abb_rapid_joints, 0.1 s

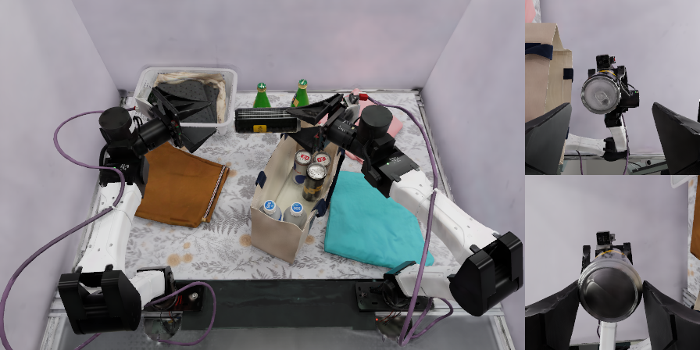R joints 28 72 60 8 -22 93, 314 -26 372, 64 77 -7, -10 -1 -100, 58. L joints 3 65 55 8 54 -90, 314 167 385, 64 -77 -1, 2 1 100, 85. Camera -193 39 971, 52 0 -86, 0 -100 -1
T_ROB_R: MoveAbsJ [28.4,72.1,59.7,7.8,-22.0,92.7], vmax, fine, tool0;
T_ROB_R: g_MoveTo 57.7;
T_ROB_L: MoveAbsJ [3.1,64.8,55.5,7.9,53.7,-90.2], vmax, fine, tool0;
T_ROB_L: g_MoveTo 85.1;

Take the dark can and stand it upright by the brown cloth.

T_ROB_R: MoveAbsJ [28.3,72.1,59.7,11.1,-22.1,92.5], vmax, fine, tool0;
T_ROB_R: g_MoveTo 17.1;
T_ROB_L: MoveAbsJ [2.9,64.9,55.5,7.9,53.7,-90.0], vmax, fine, tool0;
T_ROB_L: g_MoveTo 85.6;
